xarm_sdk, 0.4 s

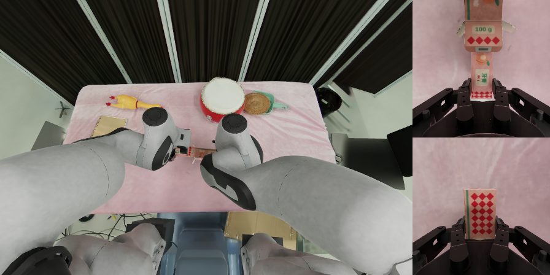R 373 -57 102, 0 0 -100, -100 2 0, 44. L 378 161 97, 0 0 -100, -100 2 0, 35. Camera 154 6 857, 37 2 -93, 8 -100 1
right.set_servo_cartesian([372.7, -57.3, 101.8, -179.9, 0.2, -91.0])
right.set_gripper_position(440)
left.set_servo_cartesian([377.7, 161.1, 97.4, 179.9, 0.1, -91.0])
left.set_gripper_position(352)

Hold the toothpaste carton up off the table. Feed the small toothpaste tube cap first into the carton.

right.set_servo_cartesian([372.8, -57.4, 101.8, -179.9, 0.1, -91.0])
right.set_gripper_position(42)
left.set_servo_cartesian([377.1, 136.8, 97.3, 179.9, 0.2, -91.0])
left.set_gripper_position(2)
